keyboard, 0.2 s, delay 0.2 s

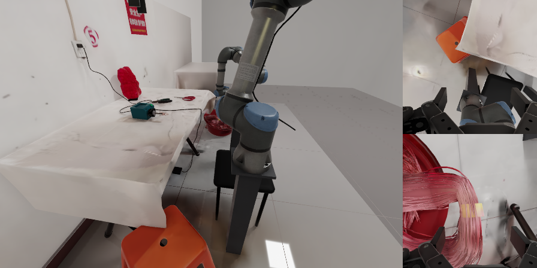R 223 777 1776, -21 94 -26, -23 -31 -92, 87. L -141 -56 449, 0 100 0, -15 0 99, 86. Camera 1159, 0 52 86, 100 0 0

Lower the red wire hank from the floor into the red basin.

R> a4 f11 s1
